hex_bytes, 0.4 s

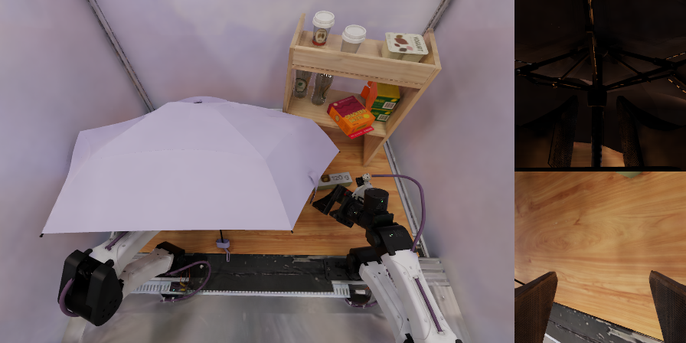R 223 731 288, -42 61 68, 76 65 -11, 90. L -183 513 471, 10 -35 93, 90 -36 -24, 37. Camera 855, -1 86 51, 100 1 0

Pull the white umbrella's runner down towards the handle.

800800800800800800000800800800800800800995
